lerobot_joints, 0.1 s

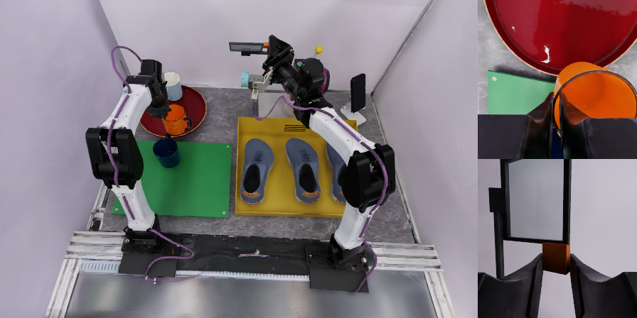R joints 24 108 91 27 -20 -97, 526 -31 411, 69 71 17, -25 0 97, 30. L joints 2 107 95 -49 -7 -9, 436 338 154, 47 14 -87, 24 -97 -3, 6. Camera -165 19 903, 50 2 -86, 7 -100 2
{"right_j1.pos": 23.9, "right_j2.pos": 107.9, "right_j3.pos": 91.4, "right_j4.pos": 26.8, "right_j5.pos": -20.2, "right_j6.pos": -97.2, "right_grip.pos": 37, "left_j1.pos": 2.4, "left_j2.pos": 107.1, "left_j3.pos": 95.1, "left_j4.pos": -49.2, "left_j5.pos": -7.3, "left_j6.pos": -9.4, "left_grip.pos": 7}

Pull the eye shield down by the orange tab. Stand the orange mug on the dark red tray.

{"right_j1.pos": 24.4, "right_j2.pos": 106.3, "right_j3.pos": 88.3, "right_j4.pos": 24.8, "right_j5.pos": -19.8, "right_j6.pos": -94.9, "right_grip.pos": 23, "left_j1.pos": 6.2, "left_j2.pos": 110.9, "left_j3.pos": 100.9, "left_j4.pos": -47.1, "left_j5.pos": -3.4, "left_j6.pos": -4.9, "left_grip.pos": 0}
